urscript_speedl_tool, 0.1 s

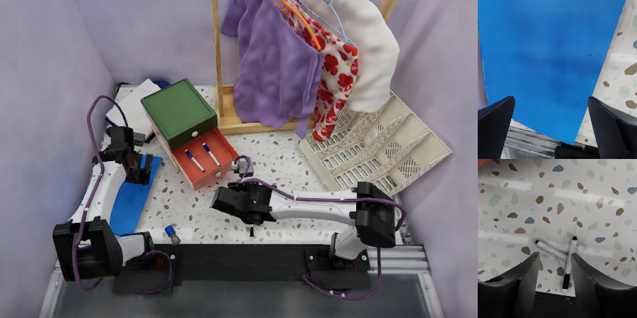R 15 857 326, -10 75 65, 99 1 14, 39. L -367 858 405, -27 89 36, 96 30 0, 86. Camera 968, 0 87 49, 100 0 0

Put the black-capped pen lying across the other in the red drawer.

speedl(in_tool([-0.050, 0.017, 0.013, -0.06, 0.00, 0.04]), a=5) # right
rq_move(138) # right
speedl(in_tool([0.000, 0.000, 0.000, 0.00, 0.00, 0.00]), a=5) # left
rq_move(0) # left
